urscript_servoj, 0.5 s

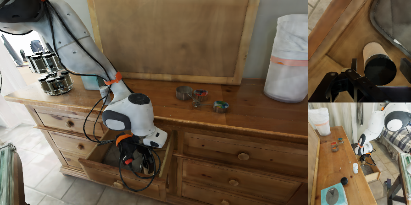R joints 9 54 -20 -116 49 160 -33, 512 -149 -185, 0 0 -100, 29 96 0, 70. Camera 302 -512 402, 51 68 -53, 77 -63 -7
servoj([0.1647, 0.9359, -0.3421, -2.0231, 0.8606, 2.7939, -0.5698])
rq_move(51)

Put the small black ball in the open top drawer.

servoj([0.2719, 0.7650, -0.4481, -2.1575, 0.8063, 2.7325, -0.5198])
rq_move(50)
